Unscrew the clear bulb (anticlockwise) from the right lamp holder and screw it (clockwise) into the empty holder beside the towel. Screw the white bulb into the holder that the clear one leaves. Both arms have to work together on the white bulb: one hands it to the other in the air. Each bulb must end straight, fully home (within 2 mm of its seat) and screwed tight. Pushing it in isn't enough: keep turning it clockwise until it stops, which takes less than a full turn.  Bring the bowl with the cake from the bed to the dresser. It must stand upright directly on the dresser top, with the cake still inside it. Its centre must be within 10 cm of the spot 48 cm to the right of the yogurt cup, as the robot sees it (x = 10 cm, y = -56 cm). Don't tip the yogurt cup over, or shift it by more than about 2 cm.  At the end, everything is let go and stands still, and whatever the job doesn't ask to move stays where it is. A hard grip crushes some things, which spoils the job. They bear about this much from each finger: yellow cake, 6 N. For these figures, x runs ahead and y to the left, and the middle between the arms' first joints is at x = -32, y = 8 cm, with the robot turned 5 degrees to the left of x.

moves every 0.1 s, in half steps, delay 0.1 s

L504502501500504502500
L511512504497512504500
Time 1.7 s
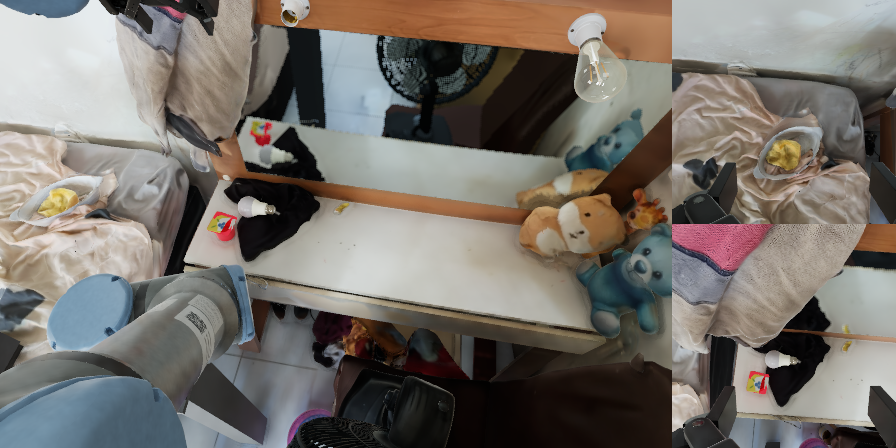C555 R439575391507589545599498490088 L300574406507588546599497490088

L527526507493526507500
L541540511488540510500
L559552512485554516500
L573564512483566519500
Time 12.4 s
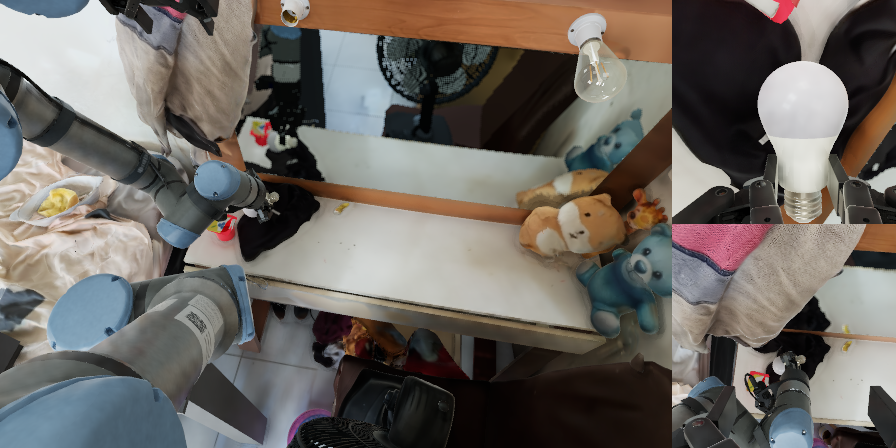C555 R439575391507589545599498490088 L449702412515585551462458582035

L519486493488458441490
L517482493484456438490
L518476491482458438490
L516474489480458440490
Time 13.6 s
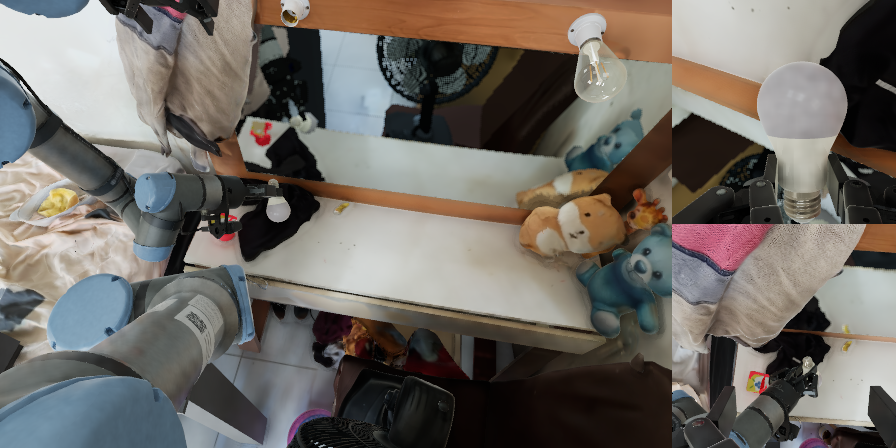C555 R439575391507589545599498490088 L458685404563561549423556530035

L499470482477486466490
L499474484481490470490
L498480486484492477490
L498484489489494482490
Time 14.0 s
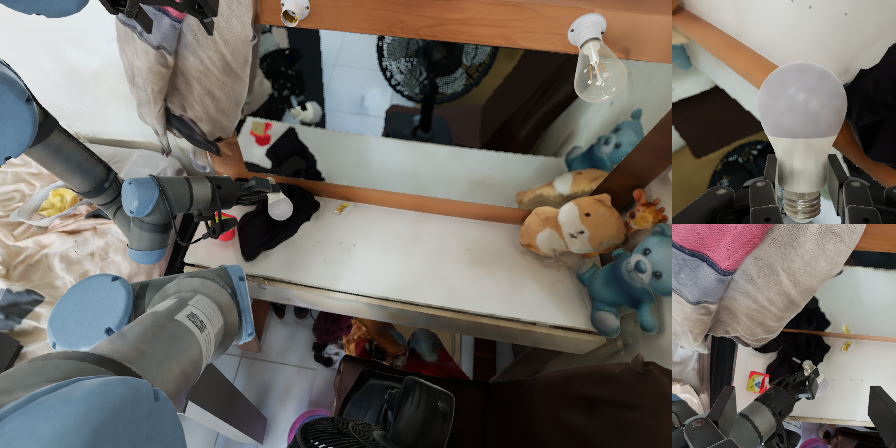C555 R439575391507589545599498490088 L458679401571553547435574515035

L497492493494496489490
hold
hold
L498504502
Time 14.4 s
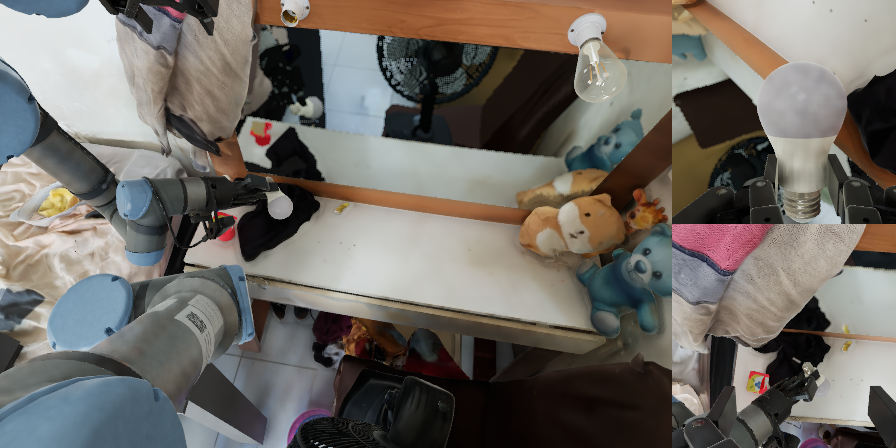C555 R439575391507589545599498490088 L458677400573550546440579511035

L498504502
hold
hold
hold
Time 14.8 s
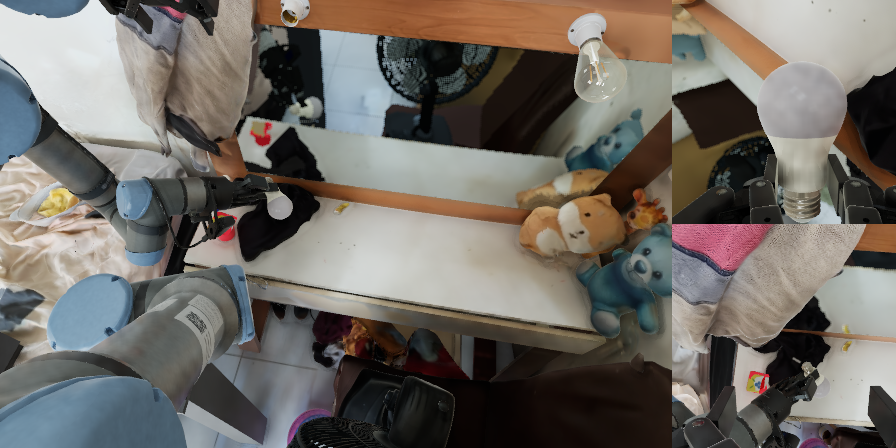C555 R439575391507589545599498490088 L457678400573550546440579511035

L502498500498500498490
L508492501495498493490
L516484503489496482490
L524476504482494473490
L528470503478494464490
L530464501473494457490
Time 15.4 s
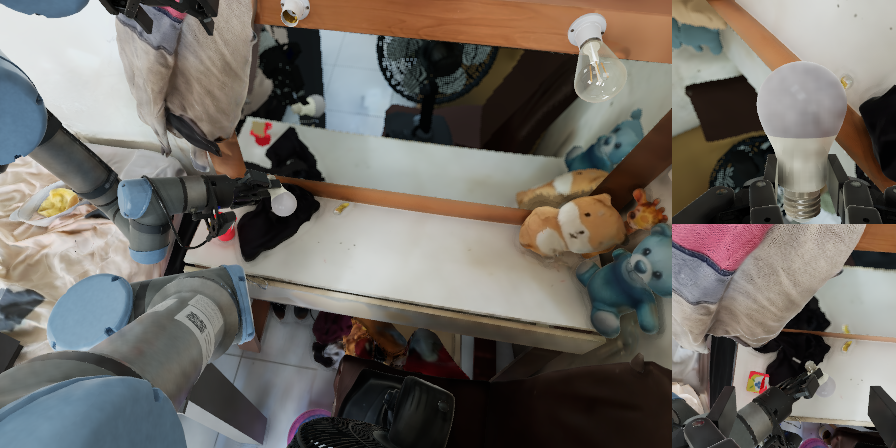C555 R439575391507589545599498490088 L460675400578544544449586503035

L529460499470496452490
L527458494466500452490
L524458490464502451490
L522458488462506451490
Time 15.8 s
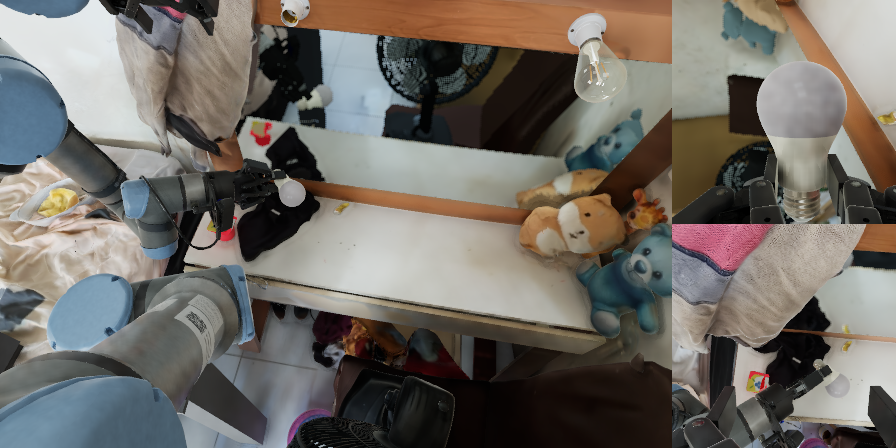C555 R439575391507589545599498490088 L465667399588528539476596485035

L517462485461508455490
L511466482464512459490
L506472477466512464490
L502476476469512466490
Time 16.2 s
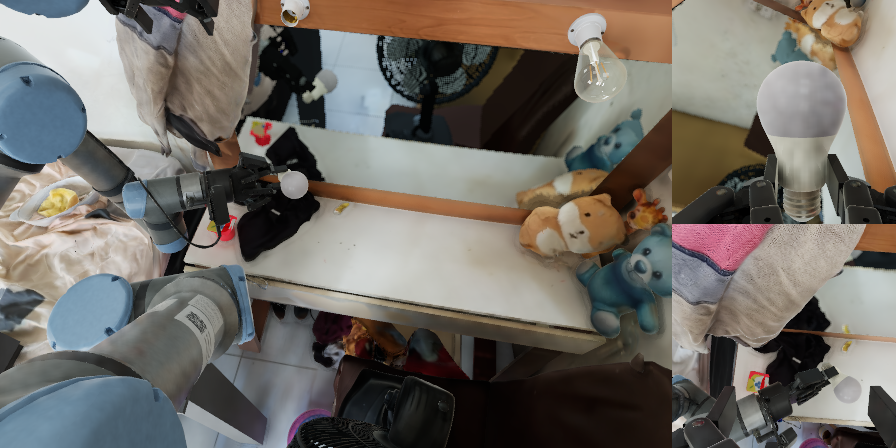C555 R439575391507589545599498490088 L468661396595511529501593463035

L500482478472512473490
L499486482477512480490
L498492486482510485490
L500494490490506490490
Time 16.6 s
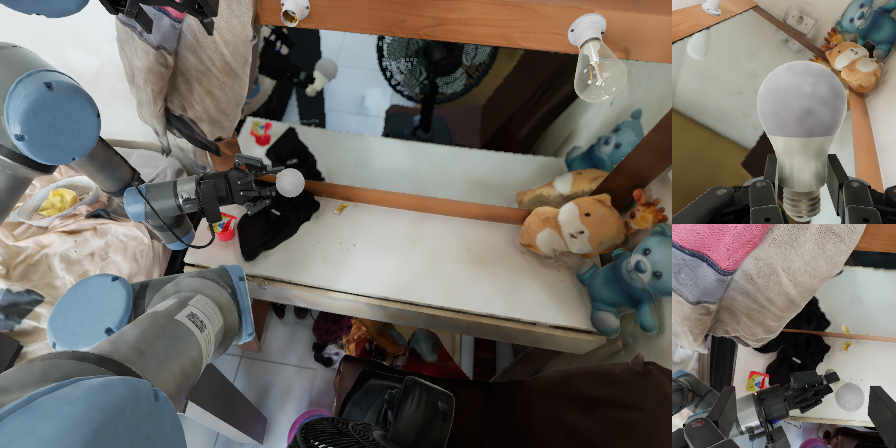C555 R439575391507589545599498490088 L468657392598499521512584447035

L499498496497502495490
hold
hold
hold
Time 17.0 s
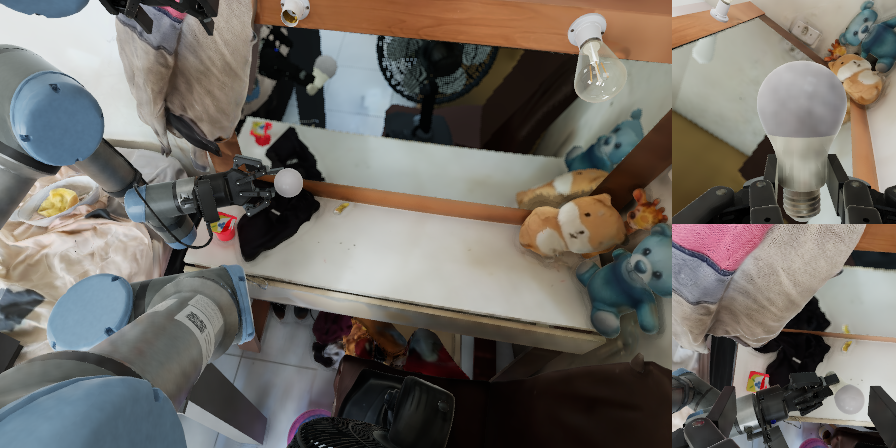C555 R439575391507589545599498490088 L468657391598497519514582445035

hold
R502500502500502502500
R509502510501506504500
R519506519502514511500
R531510530505522517500
R547516536506528523500
R564518543508534526500
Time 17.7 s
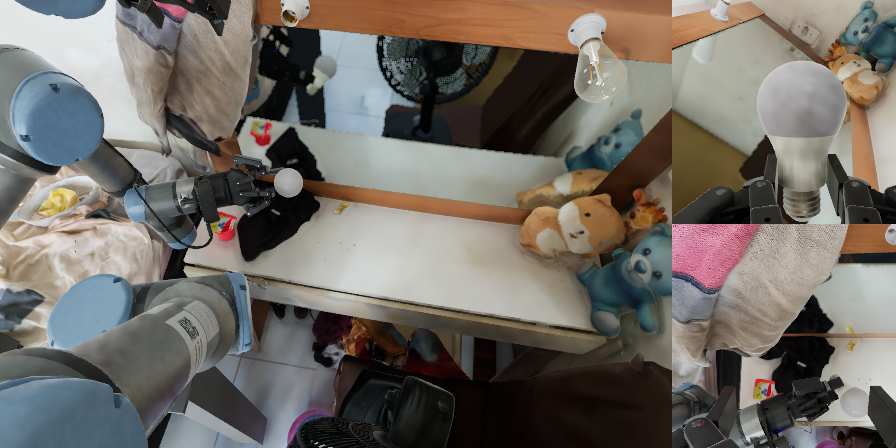C555 R443576395504588547598505480088 L468657391598497519514582445035

R583520547509538530500
R603522548513542533500
R625522541519546534500
R647524531521548534500
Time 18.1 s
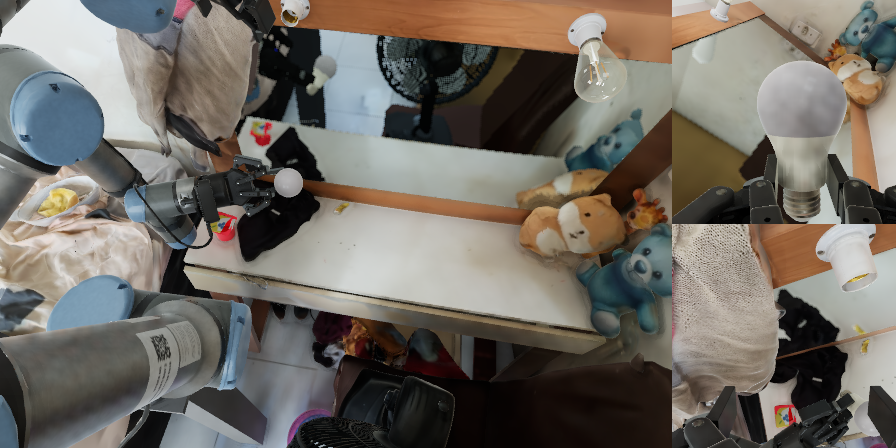C555 R459580403500585552588525459088 L468657391598497519514582445035

R666528514523548534500
R683528497527548533500
R693526474530548529500
R698528446530548527500
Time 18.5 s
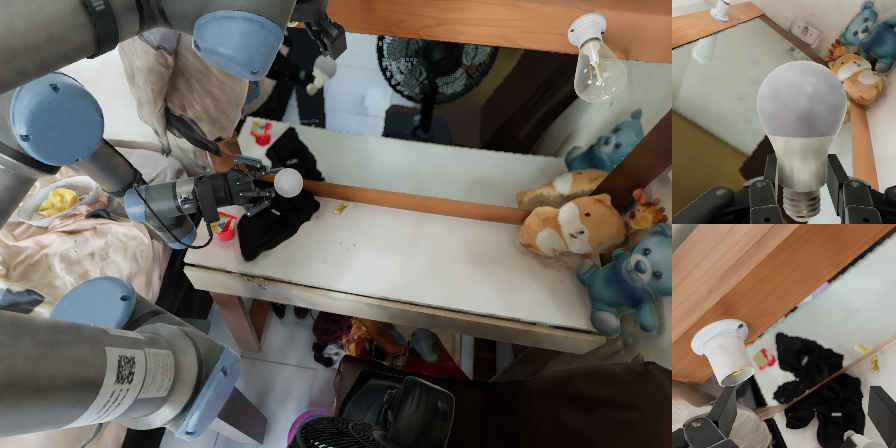C555 R489584405501576565564549441088 L468657391598497519514582445035

R694530421531544523500
R685528400531542519500
R670530381532540518500
R652530368530536515500
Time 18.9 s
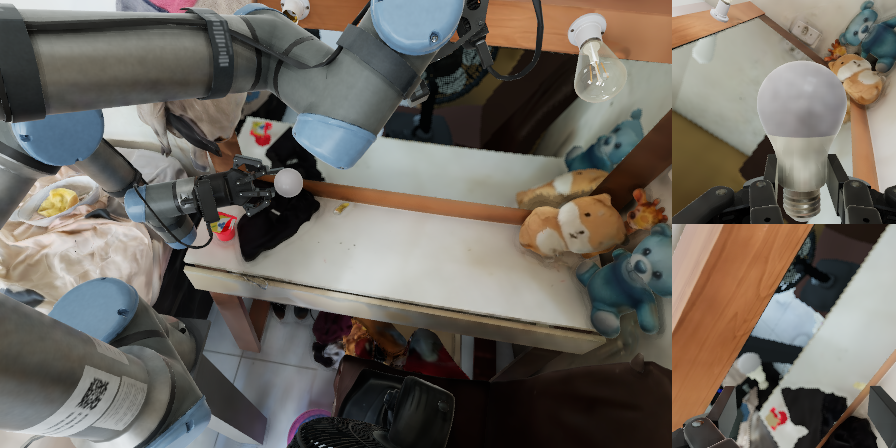C555 R524589391510563577539569439088 L468657391598497519514582445035

R631528362527532511500
R606526366523528508500
R584522378521524506500
R562520397517520505500
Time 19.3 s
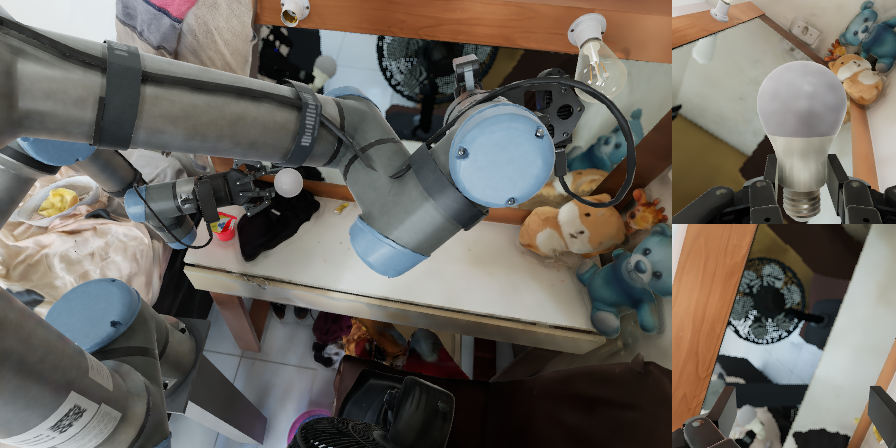C555 R547594366523550583522581445088 L468657391598497519514582445035

R542516420512514502500
R523510449506508501500
R510504477
R503502494
